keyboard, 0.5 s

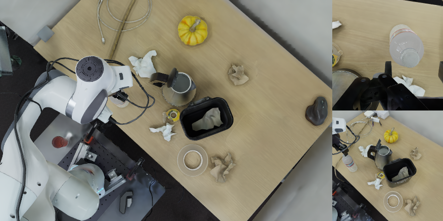R -188 1123 184, 0 100 -1, -83 0 56, 62. Camera 1354, 0 99 10, 100 0 0

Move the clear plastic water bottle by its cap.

> f19 x1
